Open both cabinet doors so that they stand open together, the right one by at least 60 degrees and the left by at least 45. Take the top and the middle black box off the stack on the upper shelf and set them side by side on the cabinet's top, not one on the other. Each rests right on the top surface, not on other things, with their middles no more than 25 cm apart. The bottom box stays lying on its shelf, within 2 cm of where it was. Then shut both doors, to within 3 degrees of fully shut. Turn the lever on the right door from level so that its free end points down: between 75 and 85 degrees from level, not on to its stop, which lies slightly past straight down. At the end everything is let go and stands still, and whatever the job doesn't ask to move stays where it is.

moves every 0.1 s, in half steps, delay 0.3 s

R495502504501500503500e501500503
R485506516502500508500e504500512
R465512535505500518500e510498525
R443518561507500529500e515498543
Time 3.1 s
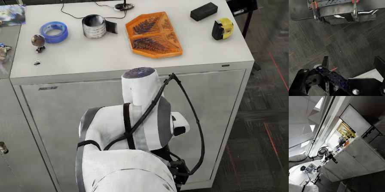C549 R515705349518594472413528540088e500601254

R424524587513500539500e522500562
R411528611516500549500e528502581
R404530633520502554500e533506596
R399528654521506559500e538512611
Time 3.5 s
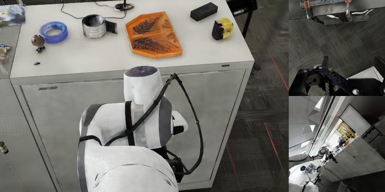C549 R510707353510596475411520541088e501601257

R402528672524510561500e539520623
R410530689529516562500e538530635
R424534704532522561500e537540641
R444540714532528557500e536552646
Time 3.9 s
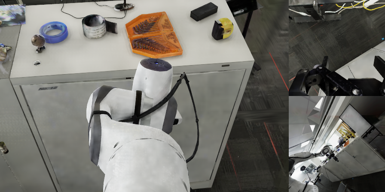C549 R495711370484598486410491543088e504602268

R466546719533534552500e535562647
R492558720533540545500e533574646
R517574715532546538500e528586643
R539592703530552531500e524594638
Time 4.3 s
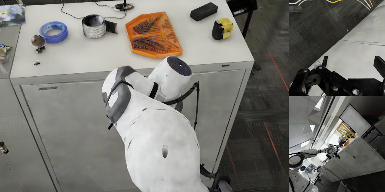C549 R484715398454589505424458549088e509607286

R560612685525554524500e519604632
R577628663521556516500e513610623
R590642640515556510500e508614613
R597650614509556504500e505616601
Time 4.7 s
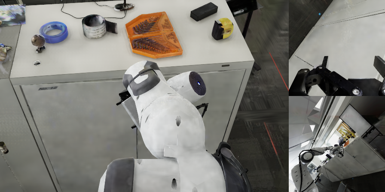C549 R486725427442575532448436556088e514617305

R600656589506554499500e501616589
R596656565503552495500e497612577
R591650543500548493500e495606566
R583640526497542491500e493598555
